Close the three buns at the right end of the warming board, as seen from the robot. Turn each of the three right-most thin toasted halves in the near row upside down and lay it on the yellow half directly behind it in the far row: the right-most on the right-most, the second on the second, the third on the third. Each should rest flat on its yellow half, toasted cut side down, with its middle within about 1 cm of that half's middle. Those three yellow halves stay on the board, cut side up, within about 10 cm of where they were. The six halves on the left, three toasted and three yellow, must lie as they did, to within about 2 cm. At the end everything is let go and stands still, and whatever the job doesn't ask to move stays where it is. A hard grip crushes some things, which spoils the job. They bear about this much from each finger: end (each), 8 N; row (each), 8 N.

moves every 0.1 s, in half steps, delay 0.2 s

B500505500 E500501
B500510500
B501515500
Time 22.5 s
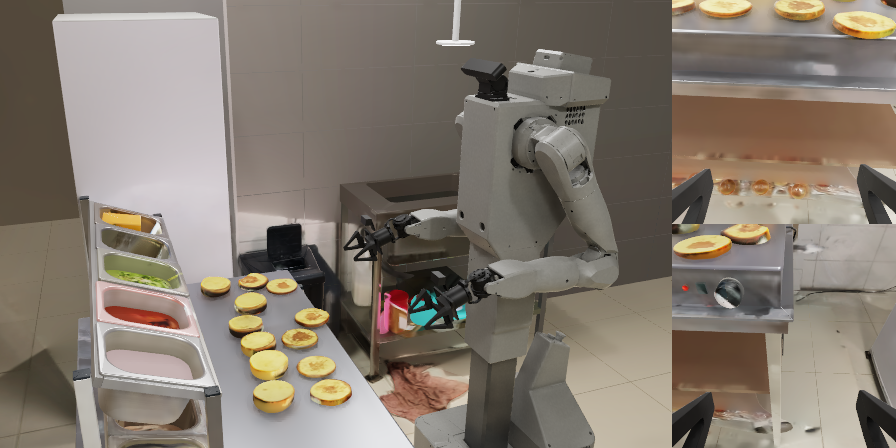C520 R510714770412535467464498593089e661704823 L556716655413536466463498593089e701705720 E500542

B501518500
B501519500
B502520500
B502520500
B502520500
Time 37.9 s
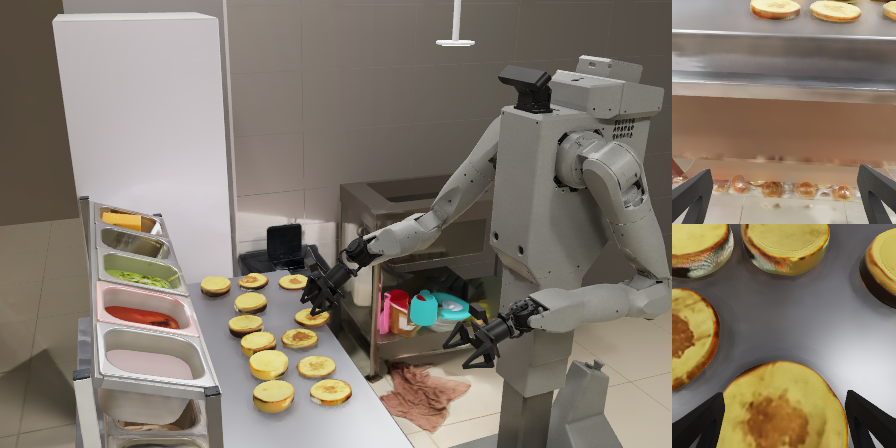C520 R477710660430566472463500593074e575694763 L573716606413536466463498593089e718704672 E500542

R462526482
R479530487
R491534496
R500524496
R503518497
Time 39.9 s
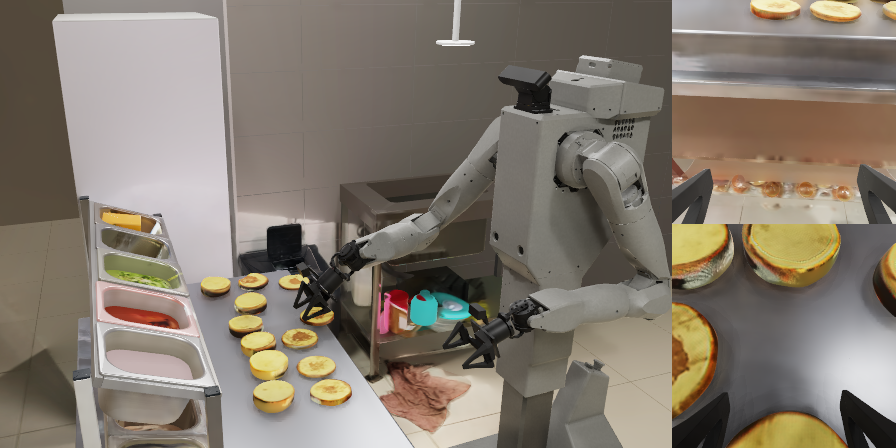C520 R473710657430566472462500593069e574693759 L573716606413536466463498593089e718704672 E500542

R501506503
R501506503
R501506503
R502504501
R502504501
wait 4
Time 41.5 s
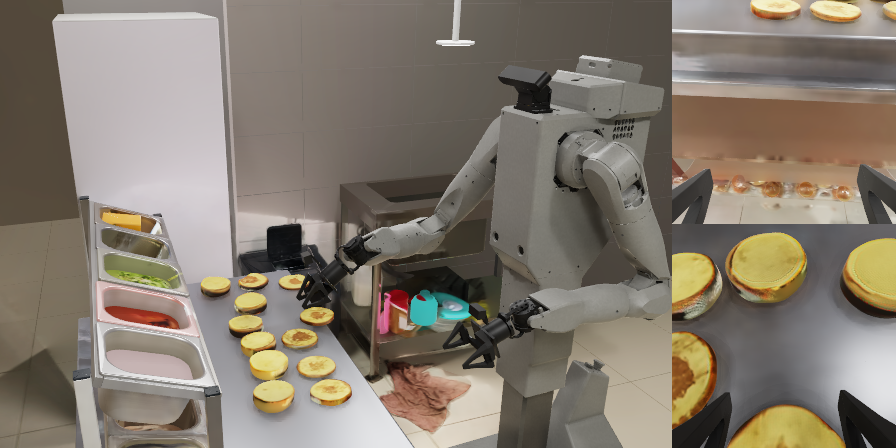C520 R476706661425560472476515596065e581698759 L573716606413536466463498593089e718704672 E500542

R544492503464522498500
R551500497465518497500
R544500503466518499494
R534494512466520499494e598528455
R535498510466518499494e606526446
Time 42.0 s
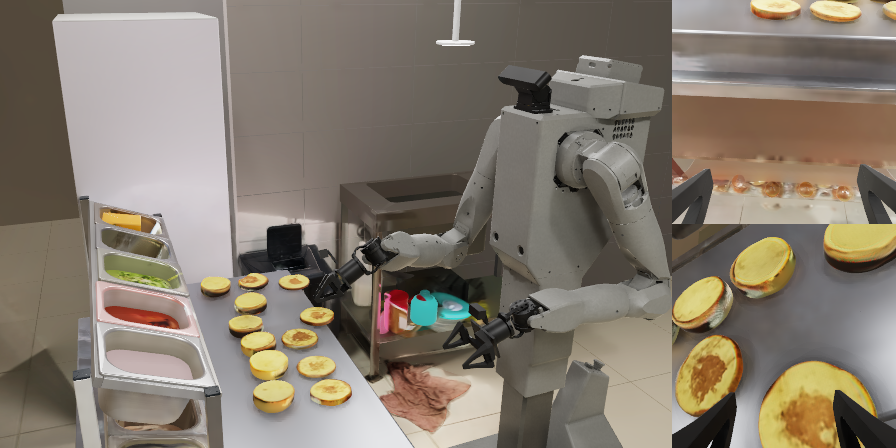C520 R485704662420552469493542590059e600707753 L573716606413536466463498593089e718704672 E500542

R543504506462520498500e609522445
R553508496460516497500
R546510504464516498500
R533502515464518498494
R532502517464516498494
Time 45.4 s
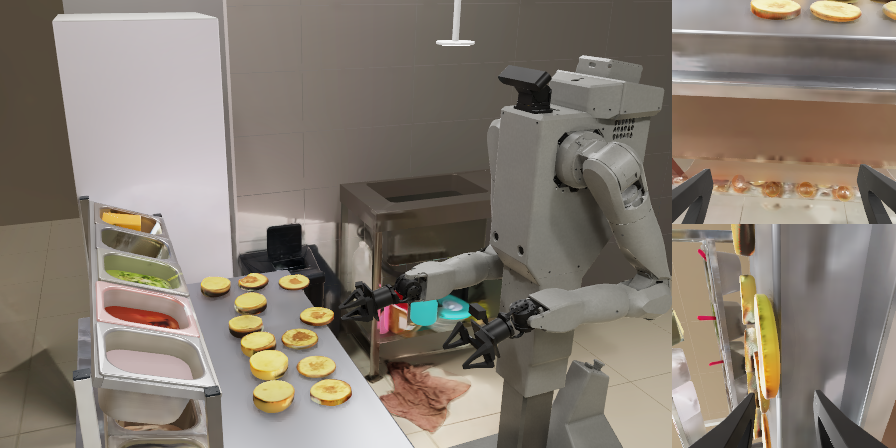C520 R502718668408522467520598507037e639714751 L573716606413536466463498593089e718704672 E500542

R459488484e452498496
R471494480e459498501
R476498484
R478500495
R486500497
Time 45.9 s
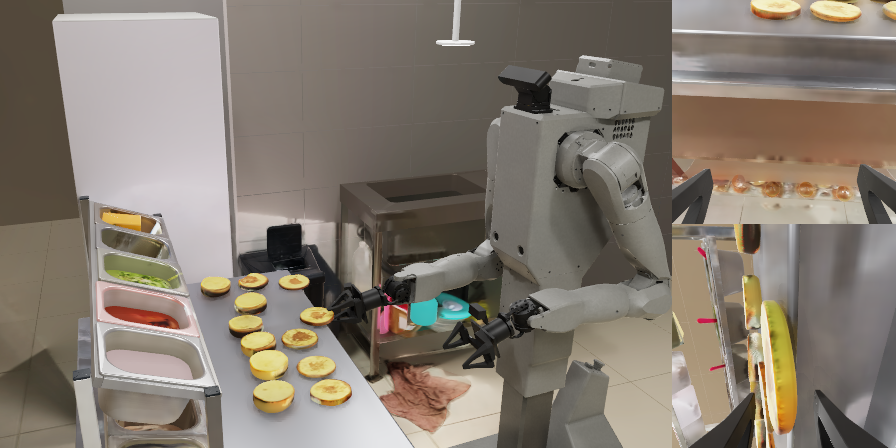C520 R493717665408521467519598507037e630713748 L573716606413536466463498593089e718704672 E500542

R488500493
R488500493e478498506
R488498493e477498508
R492490499501500503472
R497488501500500500472
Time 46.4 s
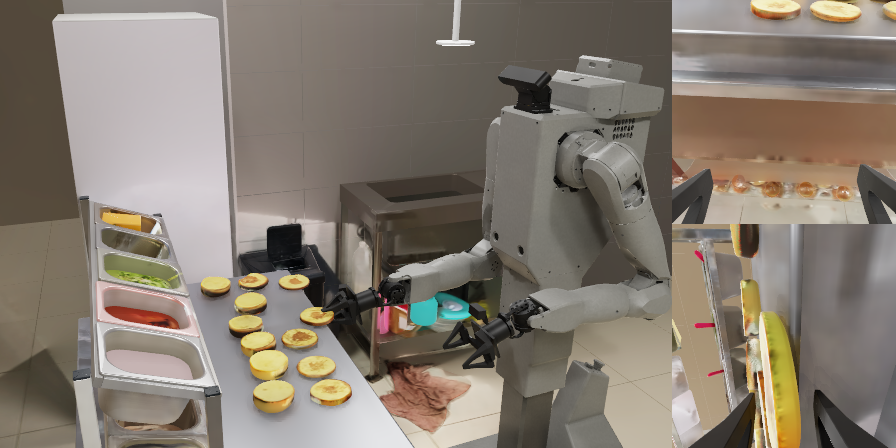C520 R490718664408521467520598506037e626713748 L573716606413536466463498593089e718704672 E500542

R501494498500500500485
hold
hold
hold
hold
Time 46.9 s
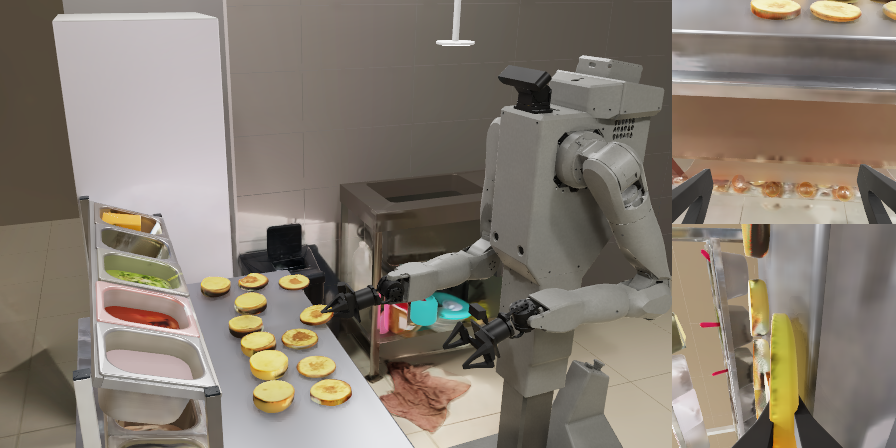C520 R489716664408520467519598506007e624713749 L573716606413536466463498593089e718704672 E500542

R498482499504500500500
R496462499508498501500
R478448491518494509500
R458444485527490518500
R447444481532488517500
R444444484532490517500
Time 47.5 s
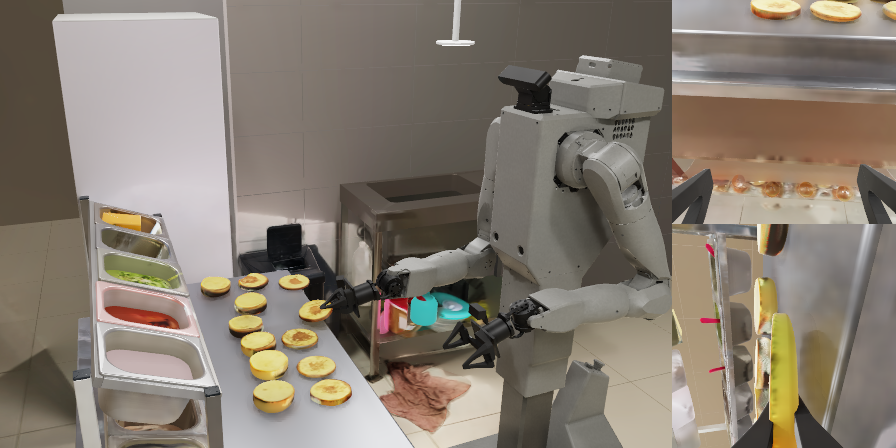C520 R487711663408521467516597516008e620712750 L573716606413536466463498593089e718704672 E500542

R447446483531490519500
R450450480531488519500
R468470487560484527500
R483484500589482536500e426472556
R491494507604480542500e427466568
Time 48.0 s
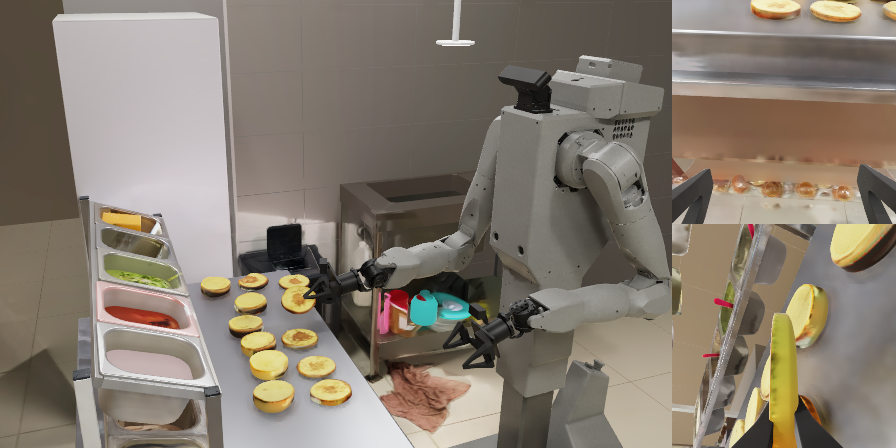C520 R476700658408518464499589545008e601708754 L573716606413536466463498593089e718704672 E500542

R490496513600482540500
R490492509598482540500
R485486509599482542500
R484482508599482544500e436454541
R485482511598482542500e441454534
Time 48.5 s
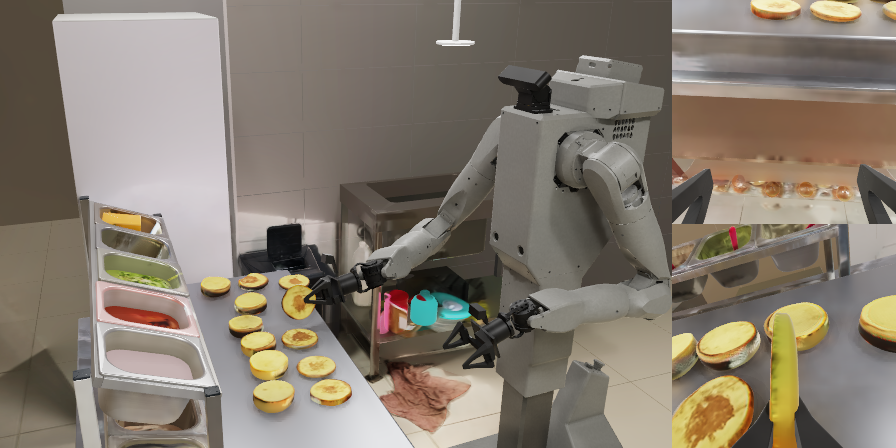C520 R477701657409519463466517592008e584699768 L573716606413536466463498593089e718704672 E500542

R489490511596482539500
R499496497599480538500
R484482508599482542500
R477472510602482546500
R451474498582486533500
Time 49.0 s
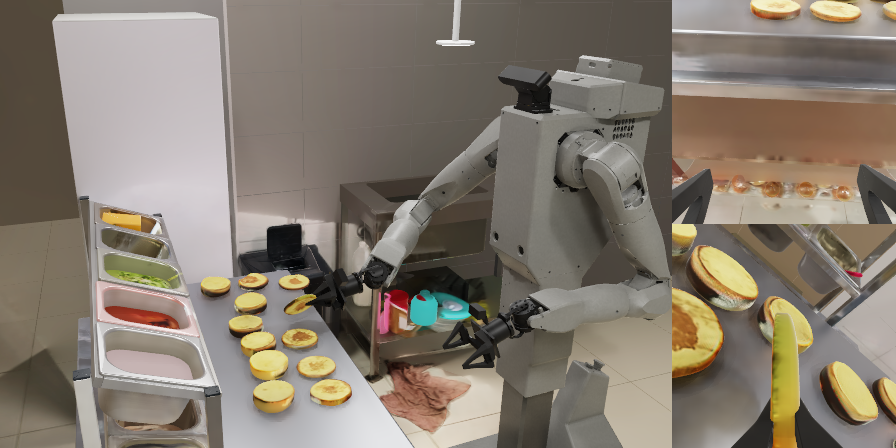C520 R477703657409520463460432561008e568686777 L573716606413536466463498593089e718704671 E500542

R427482488565488522500e425422476
R424486486547494512500e442440468
R418480480535496510500e446444457
R422478469527494507500
R442482468520494504500
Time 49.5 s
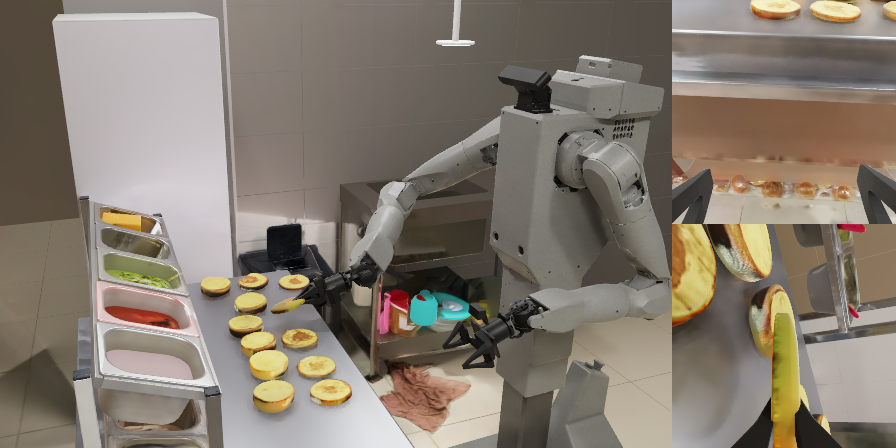C520 R467703656410524464469406515008e553671776 L573716606413536466463498593089e718704671 E500542

R447486470520494504500
R448494473521494502500
R453500472519494501500
R464486477512496503500
R471488480506498502500
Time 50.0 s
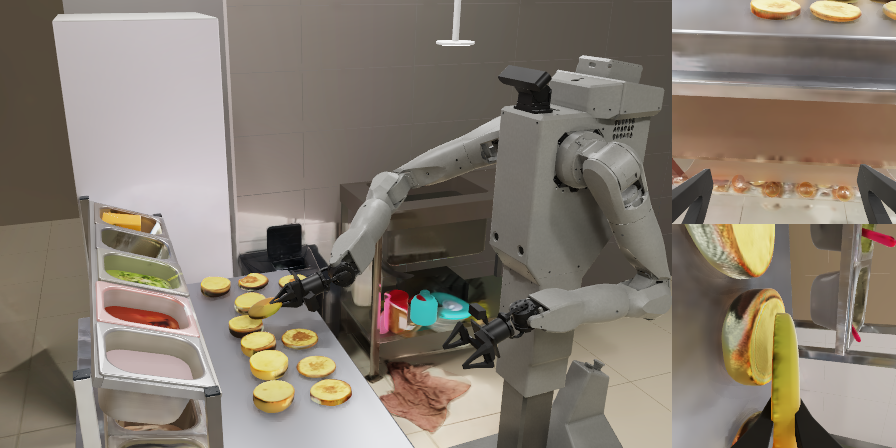C520 R452703651411531465470405494008e545660766 L573716606413536466463498593089e718704671 E500542

R476498484
R482508486
R489510489
R492510488503498499500
R491508490
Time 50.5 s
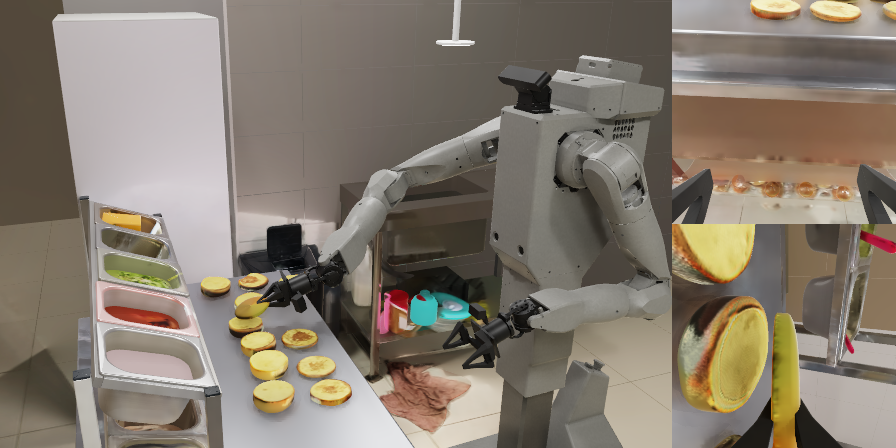C520 R445701648411530466471405491008e543657760 L573716606413536466463498593089e718704671 E500542

R489504489e504508484
R489500489e504508484
R495502491
R503506493
R504504495
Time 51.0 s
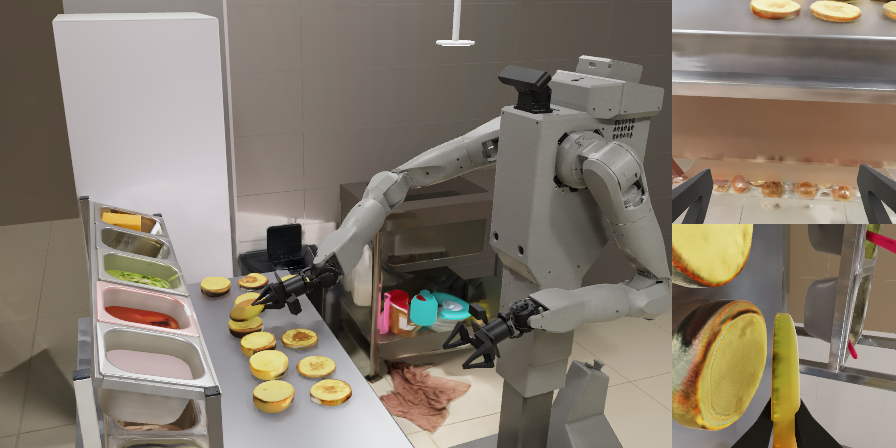C520 R441702647411531466471405490008e543658757 L573716606413536466463498593089e718704671 E500542

R506504496
R506504496
R503504497
R503504499
hold
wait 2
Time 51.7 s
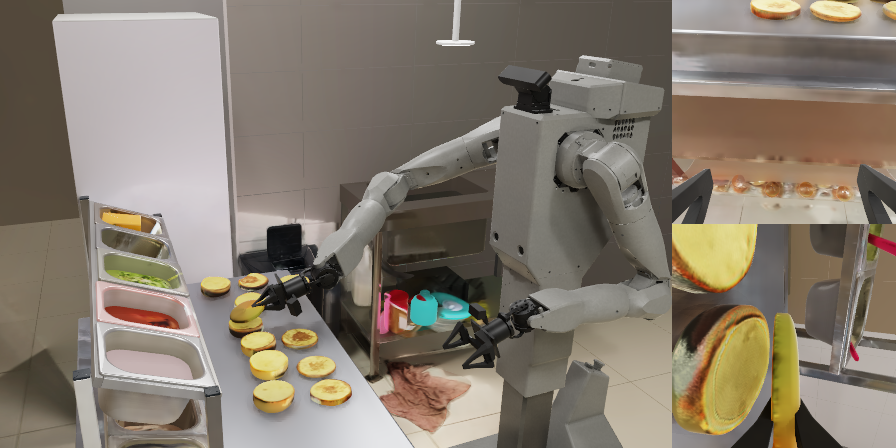C520 R442703646411531466471405490008e543658756 L573716606413536466463498593089e718704671 E500542

hold
R498506495502500501500
R497512490
R500510489
R500508489
R493510495
R493508501502500501510
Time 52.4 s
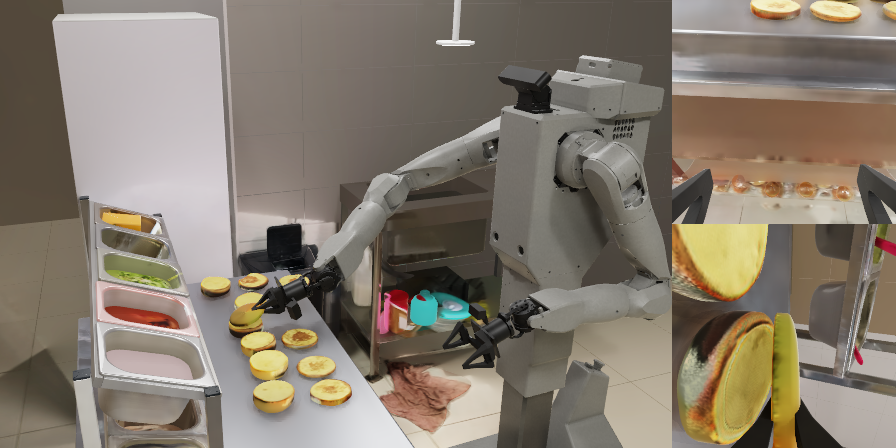C520 R442705645412531466471405489008e543659754 L573716606413536466463498593089e718704671 E500542

R497506503502500501510
R497504507500500500523
R496504509500500500518
R497502507500500500510
R497500503
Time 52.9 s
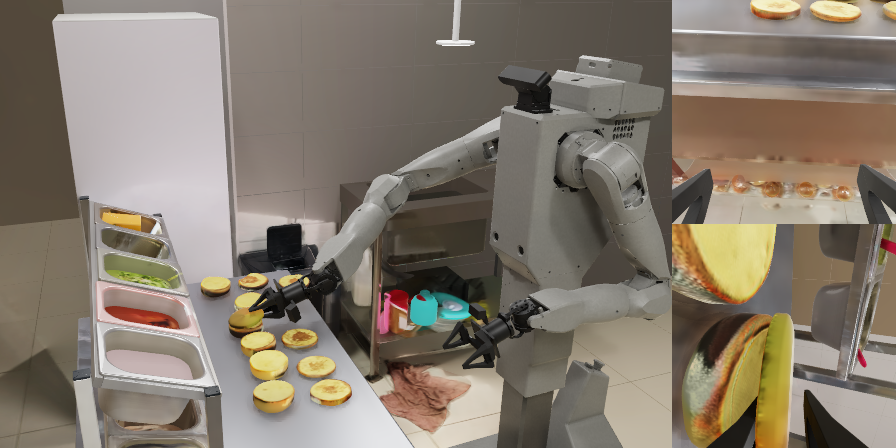C520 R441706645412531465471405488029e544659753 L573716606413536466463498593089e718704671 E500542

R497500503
R497498503
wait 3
R511500509
R524500514497500501500
R546500525
R562506534
R548506526
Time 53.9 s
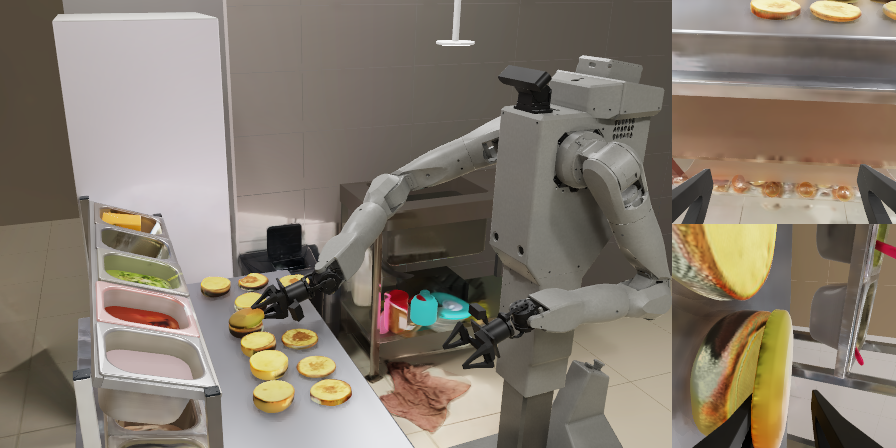C520 R444706646412530464472405489034e544659756 L573716606413536466463498593089e718704671 E500542

R546500525
R555492529
R569488521
R550498548
R532504569e523514572
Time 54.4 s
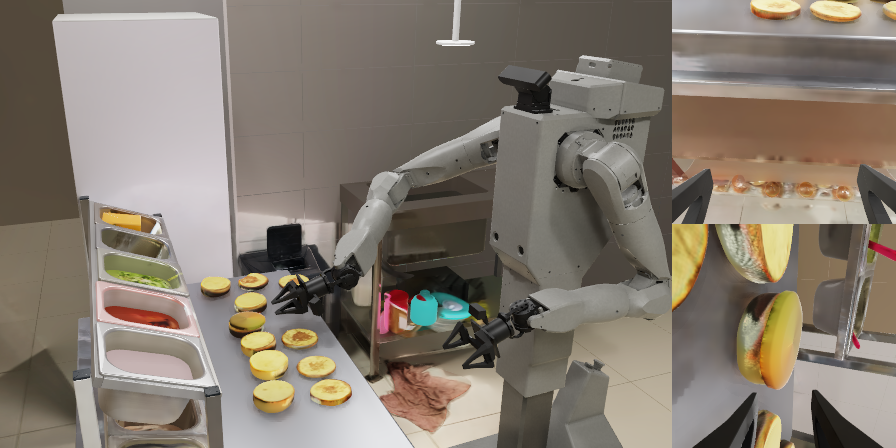C520 R458704652412530464472405489034e545661769 L573716606413536466463498593089e718704671 E500542

R522506584501504503500e529516578
R514514562
R521518554
R530504555500500500500
R533498567497500503500
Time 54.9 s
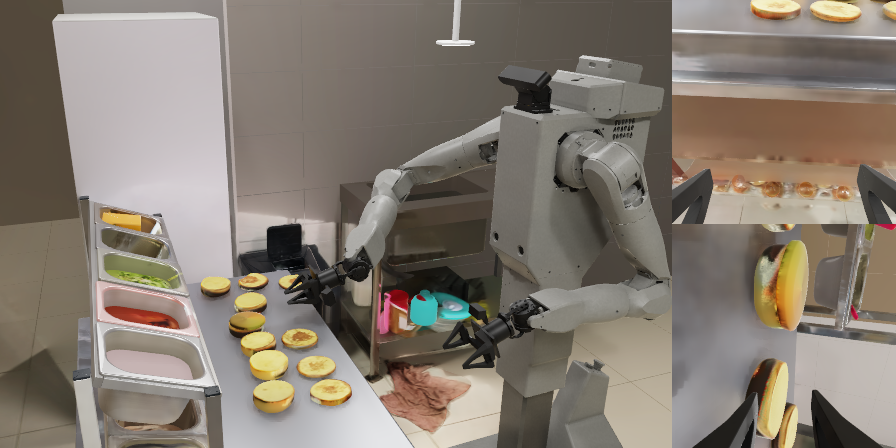C520 R464705666411529466473404489034e550662784 L573716606413536466463498593089e718704671 E500542

R514506557
R514514562
R524506559500504500500
R531500567e535502564
R517508554e528506544
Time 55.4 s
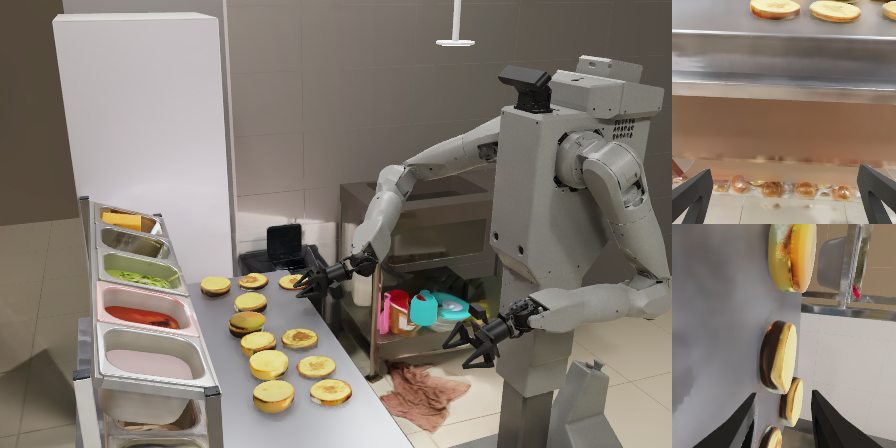C520 R470705678410527465475404490034e554662796 L573716606413536466463498593089e718704671 E500542

R519514559
R527512562500502500500
R533502567
R518510552
R517512554503502499500
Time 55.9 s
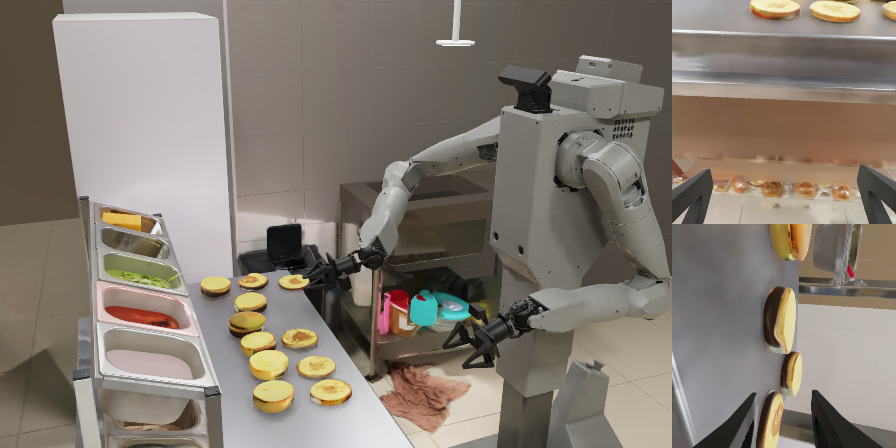C520 R476704691409524466477403492034e561661808 L573716606413536466463498593089e718704671 E500542

R522502558
R531498567497500503500e543488558
R519508555e535496542
R520520558
R526520558
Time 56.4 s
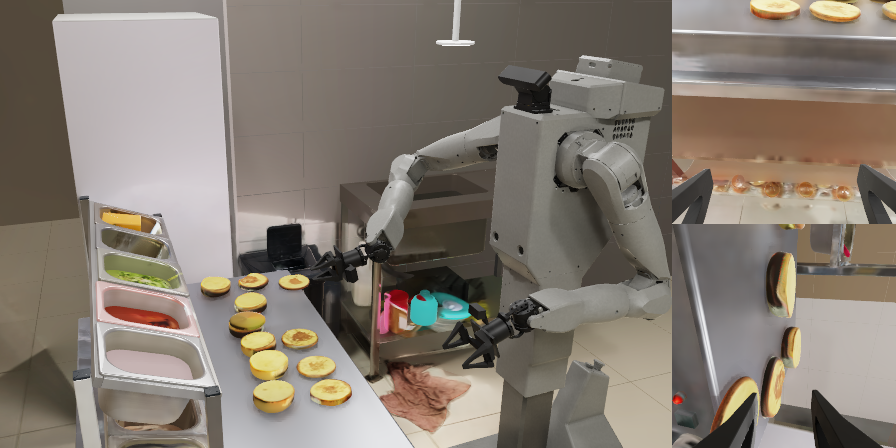C520 R481703705408522467479403493034e568658820 L573716606413536466463498593089e718704671 E500542

R525512562499500502500
R506530565
R498542547
R495542533
R498524516e514514502
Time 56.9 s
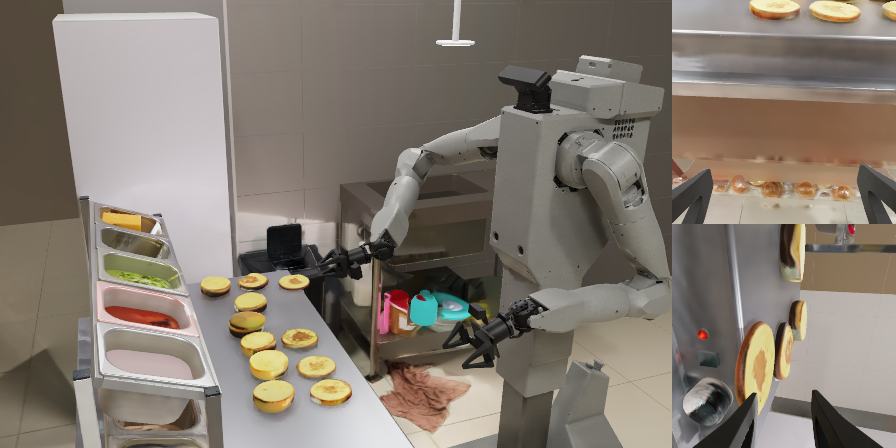C520 R484708719408521467480402492034e574655829 L573716606413536466463498593089e718704671 E500542

R497520512500502500500e513516501
R500524511
R503534510
R501526507
R497518507
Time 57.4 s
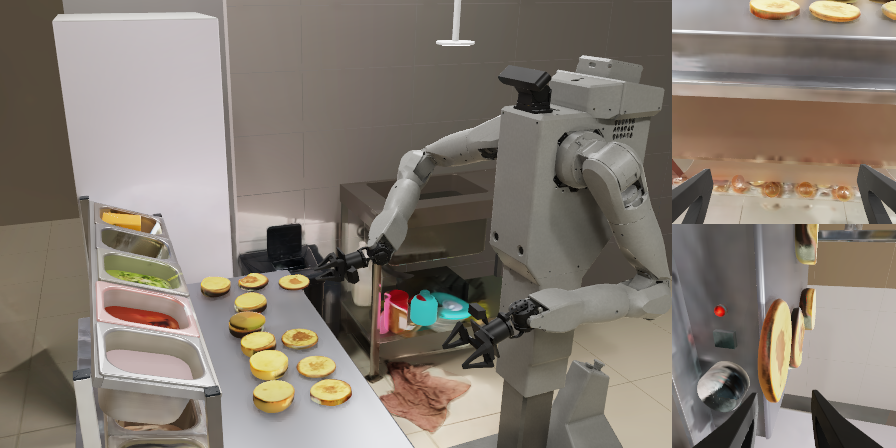C520 R483713724408521468481402493034e577657829 L573716606413536466463498593089e718704671 E500542

R498516506
R500516506
R500516504
R501512503
R503508499
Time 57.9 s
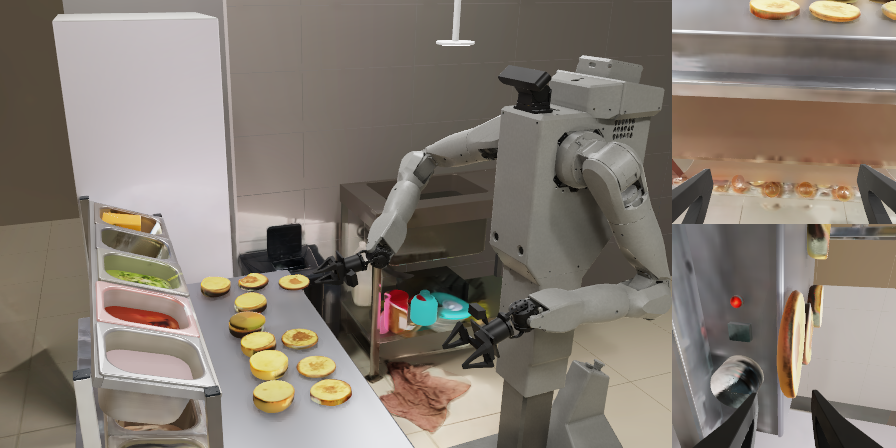C520 R482716726408521468481402493034e577657829 L573716606413536466463498593089e718704671 E500542

R503506499
R503506497
R503506497
R503504499
hold
hold
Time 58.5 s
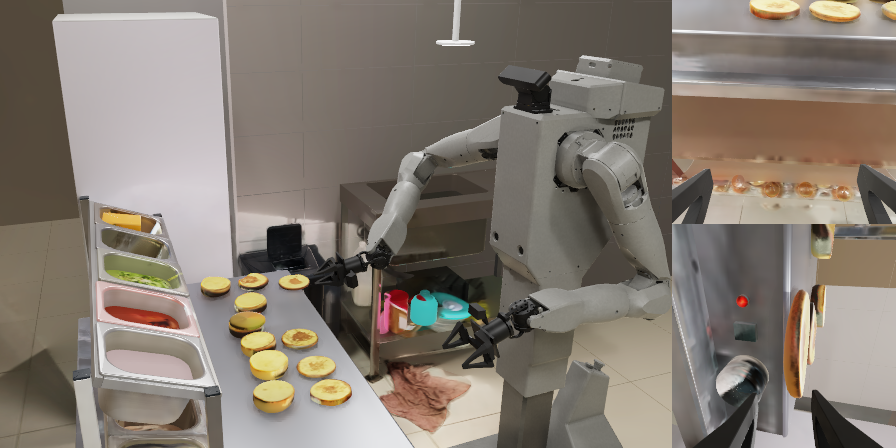C520 R482717726408521468480402493034e577658829 L573716606413536466463498593089e718704671 E500542

hold
R476502495499500502500
R457502489
R454498486
R460488482
R465488484
R469492485
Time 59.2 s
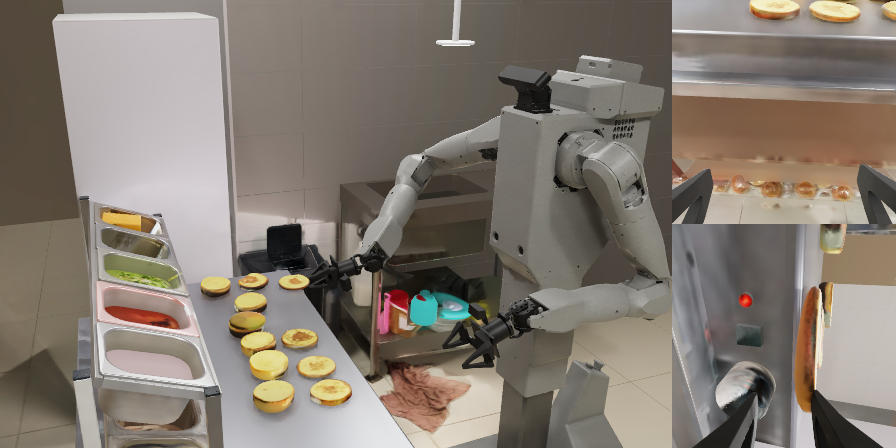C520 R476720725408522468480402493034e576660826 L573716606413536466463498593089e718704671 E500542

R475492488
R480490490
R484492491
R482492491
R484492491
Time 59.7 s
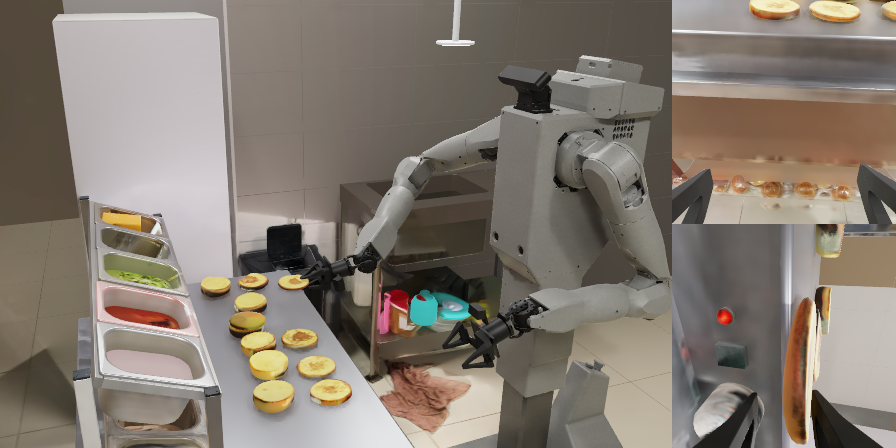C520 R471719723408521468480402493034e573661823 L573716606413536466463498593089e718704671 E500542

R490486494499500502475
R495482496499500502475
R496486499499500502487
R498496499
hold
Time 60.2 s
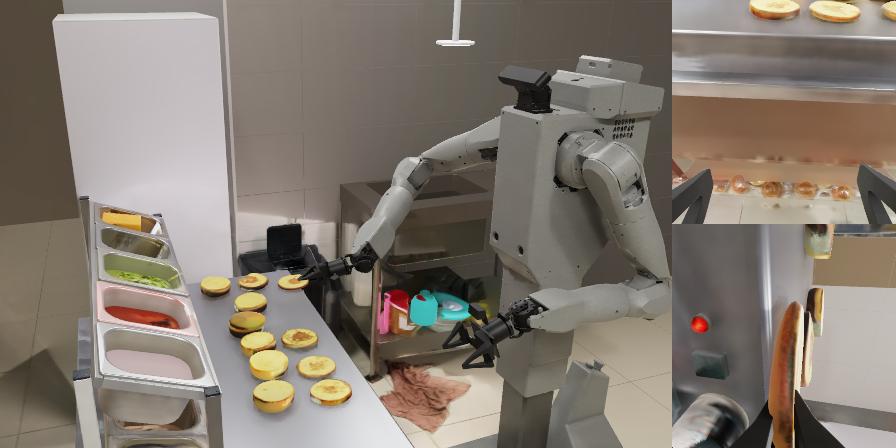C520 R469717721407519468482402494009e573661822 L573716606413536466463498593089e718704671 E500542

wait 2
R496478499497502497500
R496460499496502494500
R488448471481502493500
R475440449470504494500
R474442429465504495500
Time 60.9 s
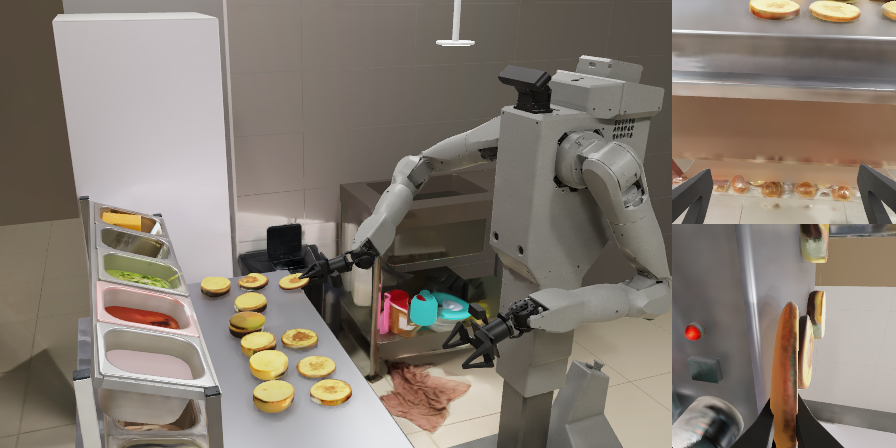C520 R469714720408523468477403497008e572661822 L573716606413536466463498593089e718704671 E500542

R484452416464502492500
R485454419464502492500
R481452423464502494500
R488468454448506485500
R497488481452508485500
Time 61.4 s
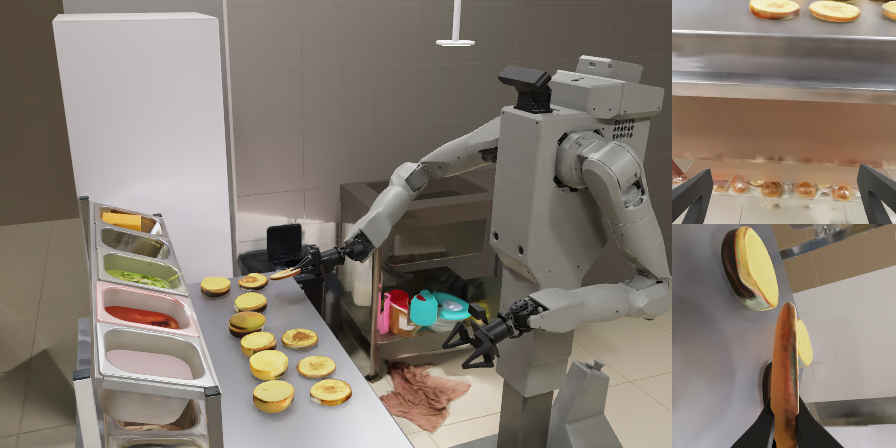C520 R464702705408520465470408526008e570666814 L573716606413536466463498593089e718704671 E500542

R507512499444510478500e543560483
R510524502457508478500e540550486
R509516499431514472500e550562477
R510514496411516464500
R510514496402518460500
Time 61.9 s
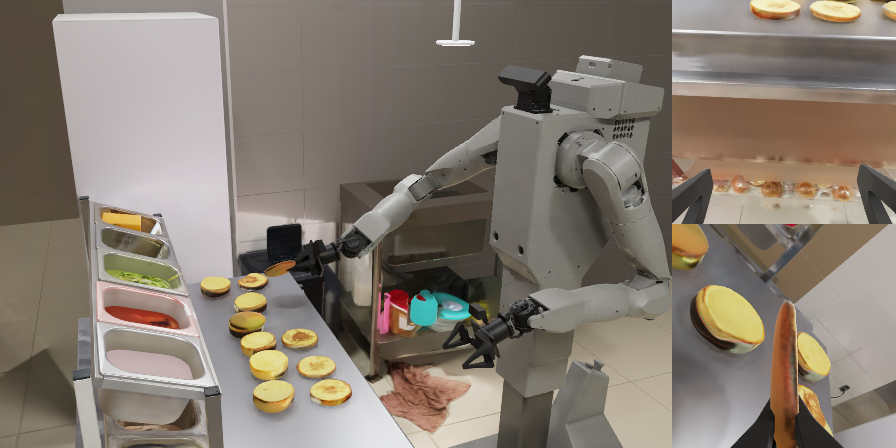C520 R461697701409518464461435565008e574676808 L573716606413536466463498593089e718704671 E500542

R512518496402518460500
R511518494402520460500e580588431
R512516492407518463500e580584418
R513516490433512473500e560562436
R510514491430512470500e557556433
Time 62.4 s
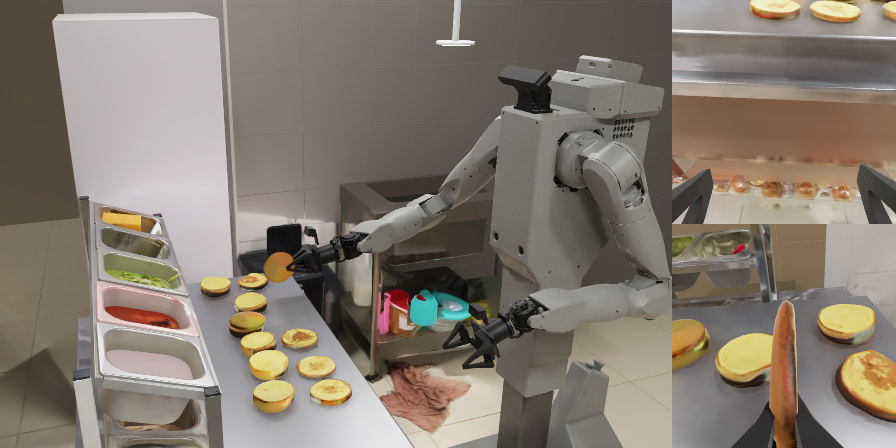C520 R461697701409517463466516593008e587692799 L573716606413536466463498593089e718704671 E500542

R507510494451510478500
R503504499446512478500
R504504495457508483500
R499500504445514480500
R505506493455508482500
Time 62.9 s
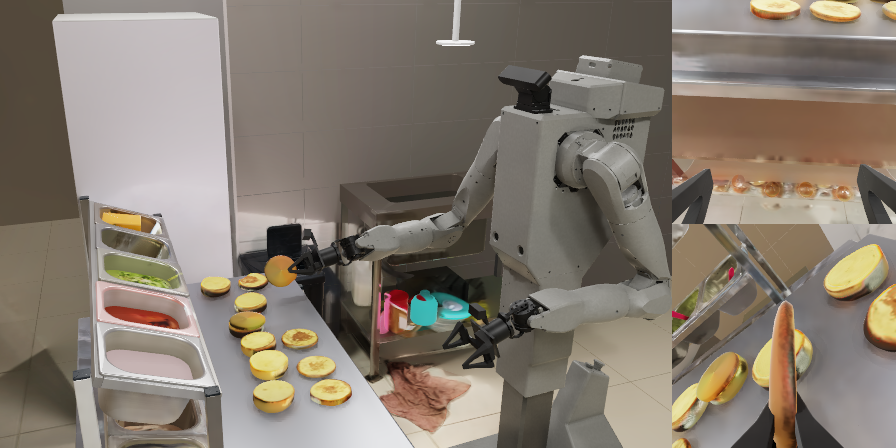C520 R462698700409518462482566573008e598703785 L573716606413536466463498593089e718704671 E500542

R503506499446512478500
R506506491454508481500e538524433
R482506480464510481500e512516416
R467510448472506478500
R473502455483502484500
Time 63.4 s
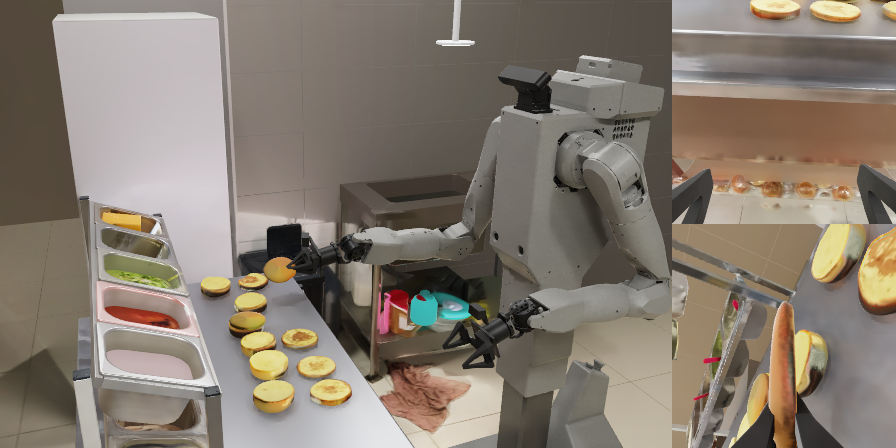C520 R461698701408517464501591541008e605708771 L573716606413536466463498593089e718704671 E500542

R464486455483504489500
R455492456479508483500
R464502471484508485500
R469490459485504490500
R468494461485504490500
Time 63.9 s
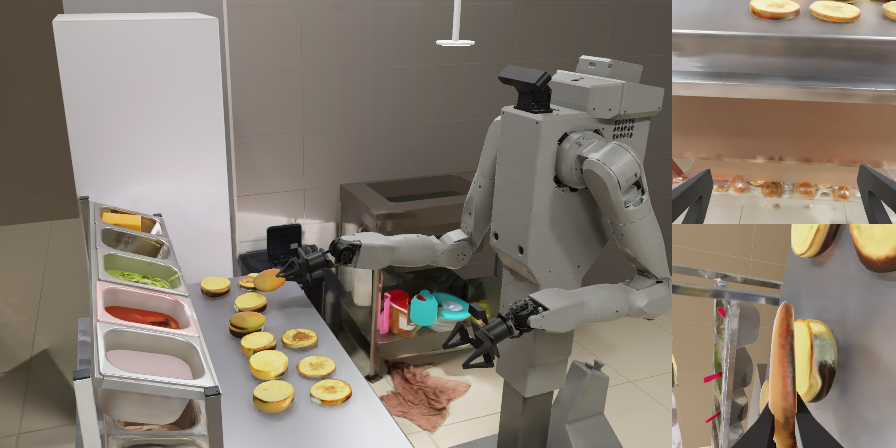C520 R454701691410526464517595524008e600707755 L573716606413536466463498593089e718704671 E500542

R465506469486506486500
R474494479489506491500
R478494480493502497500
R478502489
R479508494499502497500
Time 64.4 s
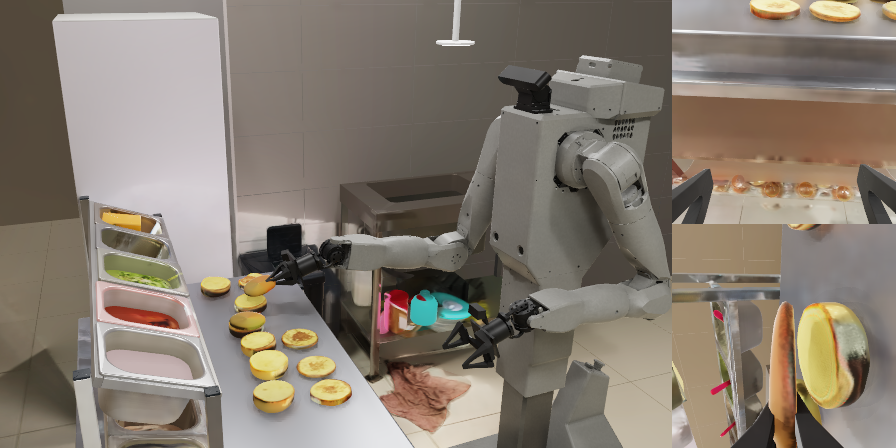C520 R448701683411529464526596513008e594704744 L573716606413536466463498593089e718704671 E500542

R481502494
R481498494
R483496493
R483498493
R485500494498502499500
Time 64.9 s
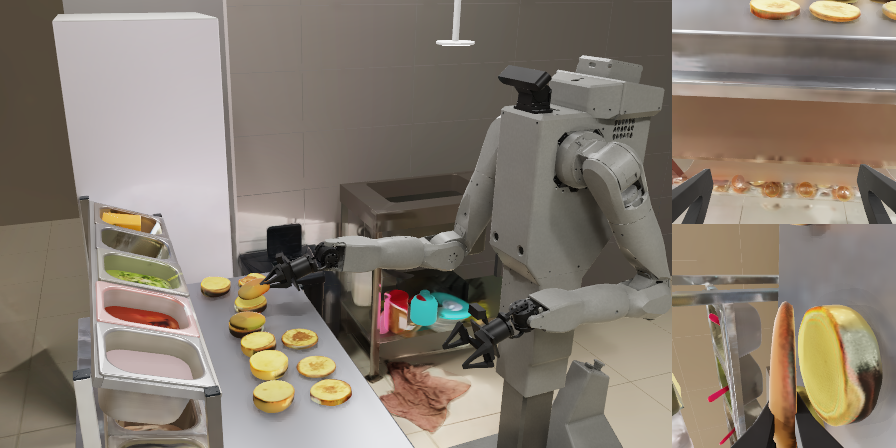C520 R444703681412530464527595513008e591703742 L573716606413536466463498593089e718704671 E500542

R491498496
R494496498
R497496501
R497496503
R497496501
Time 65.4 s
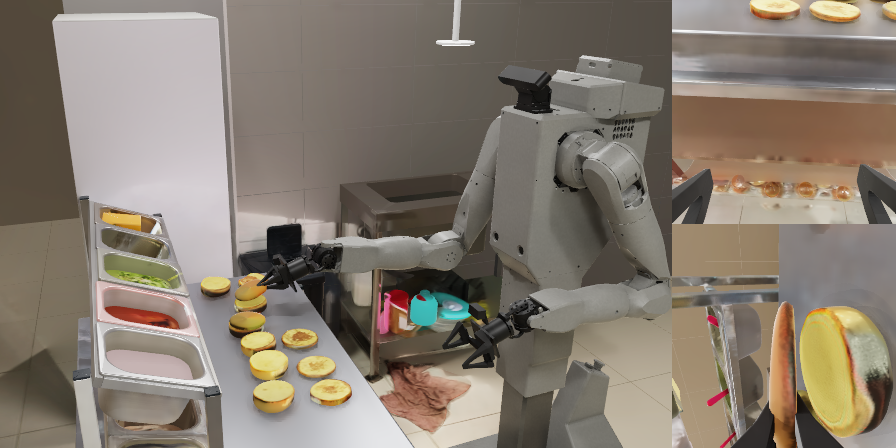C520 R442703680411530465528595512008e590702740 L573716606413536466463498593089e718704671 E500542

R497496501
R497496501
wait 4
R500506494
R501510487
R502512484501500498500
R502510486
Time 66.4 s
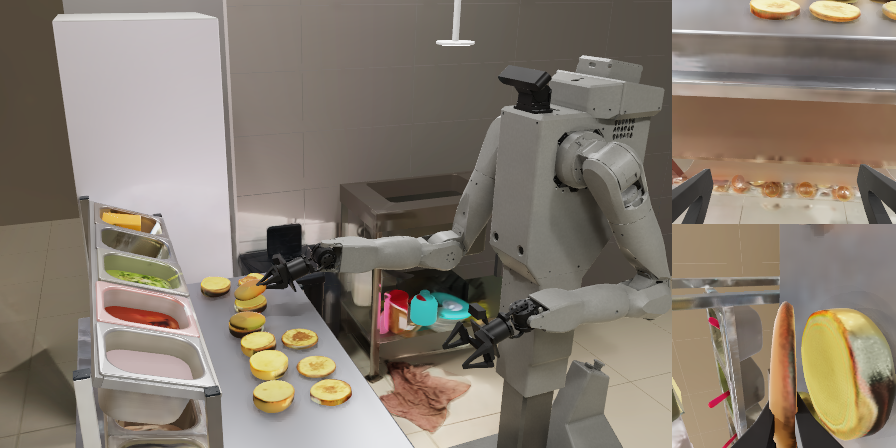C520 R441703680411530465528595511008e589701740 L573716606413536466463498593089e718704671 E500542

R498508488
R496510494
R497508497500500500511
R499506497500500500511
R501504498500500500522
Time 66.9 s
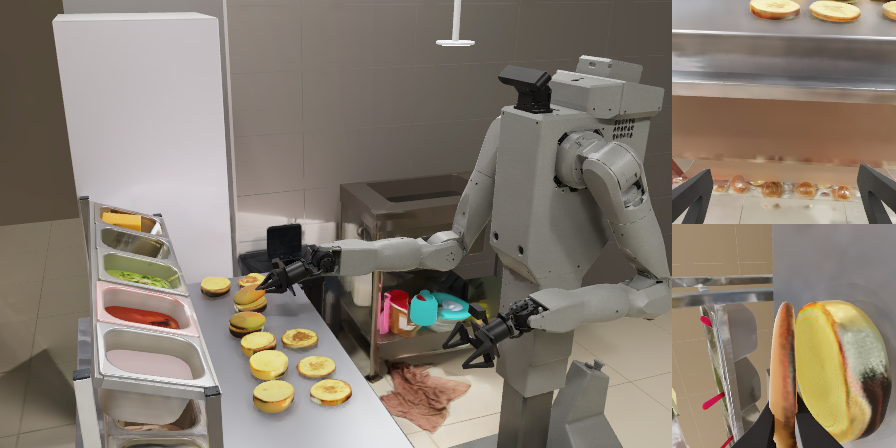C520 R441706678412531465529595511010e589701738 L573716606413536466463498593089e718704671 E500542

R500504500500500500517e496500511
R500504500502500501509e496500511
hold
R499502504
hold
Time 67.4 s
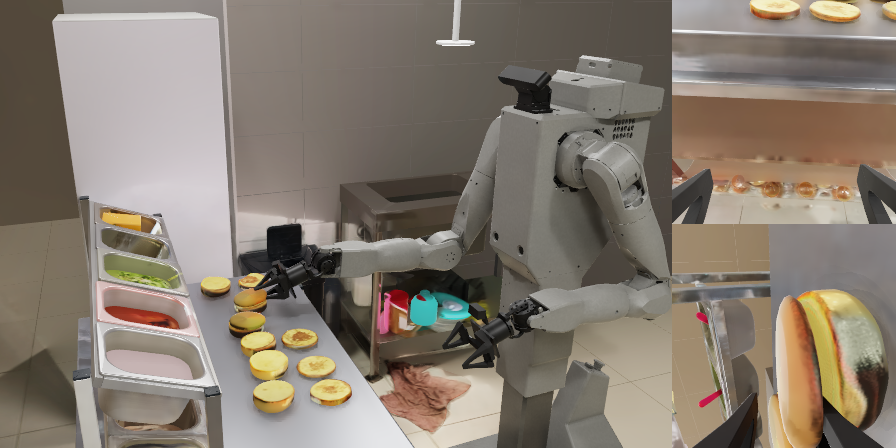C520 R441707676412531465529595511034e589701738 L573716606413536466463498593089e718704671 E500542

hold
hold
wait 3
R511498504
R524498510
R550500520
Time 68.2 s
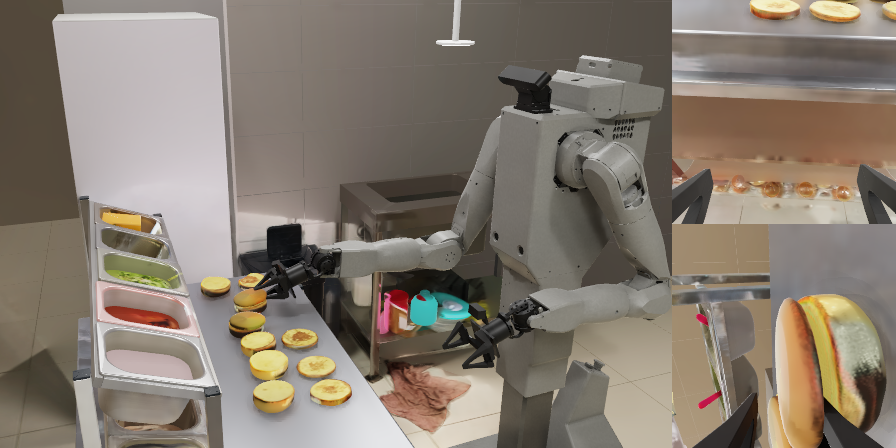C520 R441706677411531465529595511034e589701739 L573716606413536466463498593089e718704671 E500542

R569512528
R556518522
R553514524
R560498526
R566484529
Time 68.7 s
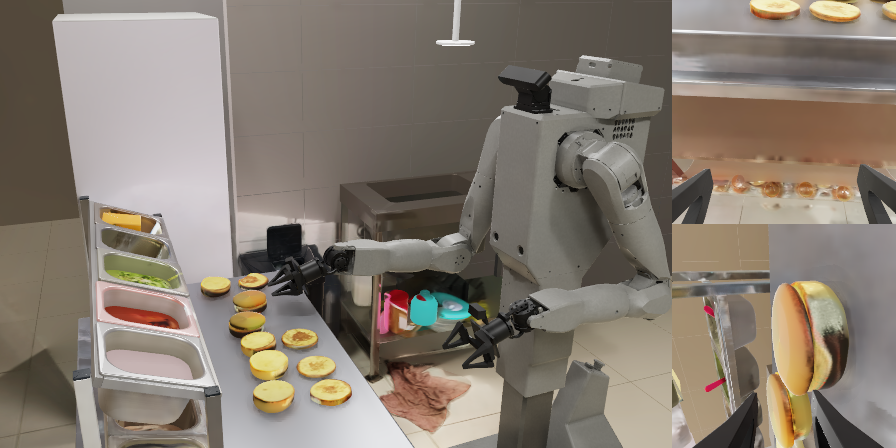C520 R452706681412531465529595511034e598706744 L573716606413536466463498593089e718704671 E500542

R539506533514494502505
R509516536530490501505
R489510543538488502508
R482494545536488506506e469490550
R482490538536486506508e471488546
